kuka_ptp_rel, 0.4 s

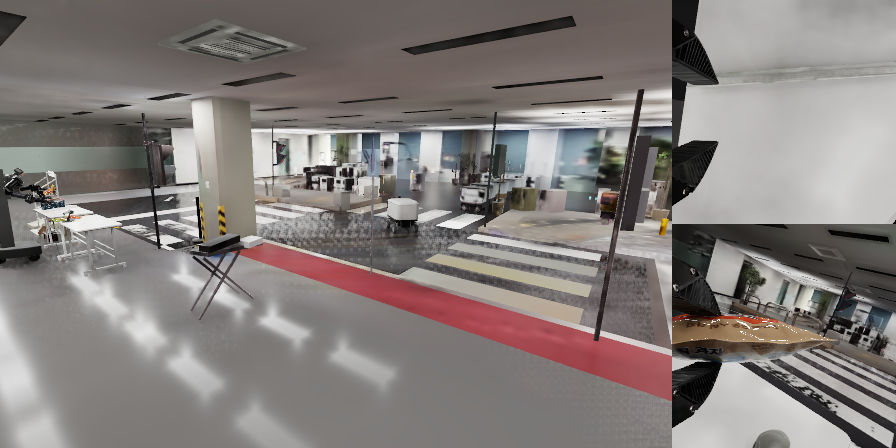R joints 52 -38 -38 -105 -108 32 30, 339 -431 258, 91 40 -15, 1 -38 -93, 42. L joints -18 55 -33 -130 140 20 70, 348 100 215, 22 -40 -89, 26 -86 45, 52. Camera -1186 -7449 1100, 77 60 -22, 62 -79 0

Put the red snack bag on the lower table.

R: PTP_REL {A1 -9.14, A2 11.63, A3 5.44, A4 12.34, A5 5.68, A6 -15.21, A7 4.10}
R: GRIP(36.6)
L: PTP_REL {A1 -31.79, A2 -8.42, A3 -41.66, A4 0.48, A5 -5.89, A6 -28.21, A7 17.70}
L: GRIP(51.7)
